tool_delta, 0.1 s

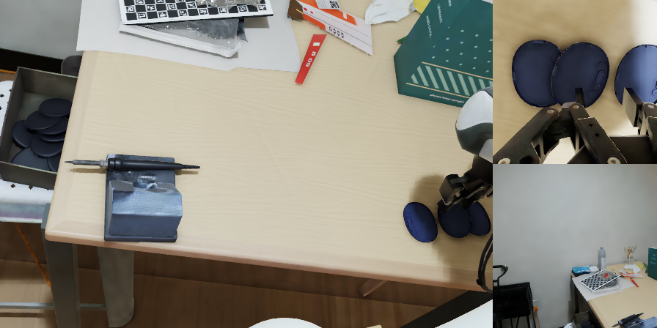R 618 820 511, 0 100 -4, -96 -1 -26, 42. Camera 867, 22 82 53, 96 -26 0

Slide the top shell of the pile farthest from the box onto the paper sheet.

R516509501503521489500
